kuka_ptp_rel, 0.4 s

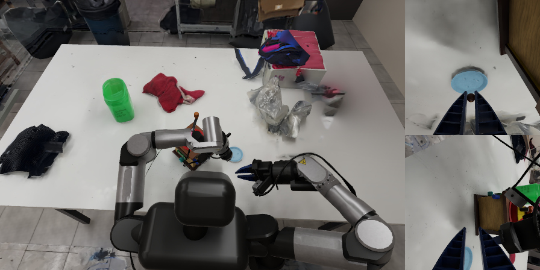R joints -66 -126 66 -131 12 -46 -66, 271 -167 157, 17 79 -59, 46 46 76, 18. L joints -111 32 -73 -86 -88 -74 64, 404 -110 96, 26 -23 -94, 81 58 9, 10. Camera -130 -32 1051, 55 3 -83, 5 -100 0

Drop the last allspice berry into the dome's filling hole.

R: GRIP(17.7)
L: PTP_REL {A1 -3.32, A2 4.22, A3 -2.73, A4 -4.03, A5 3.70, A6 0.58, A7 -0.84}
L: GRIP(0.0)
